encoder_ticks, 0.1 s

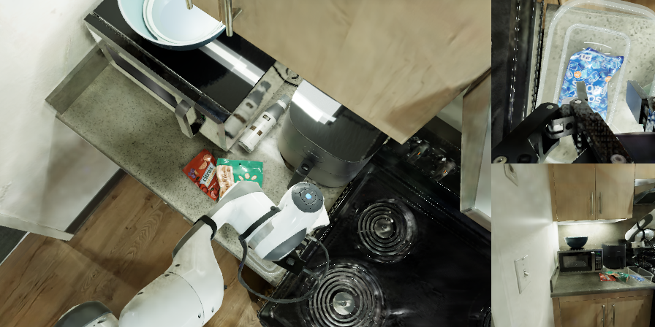R joints -39 35 -6 -92 1 116 -19, 451 -450 128, -18 10 -98, 42 91 2, 40. Camera 336 -369 1373, 25 1 -97, 7 -100 0
1607,2452,1976,998,2062,3367,1829,40

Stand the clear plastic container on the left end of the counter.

1606,2391,1988,884,2019,3457,1704,40
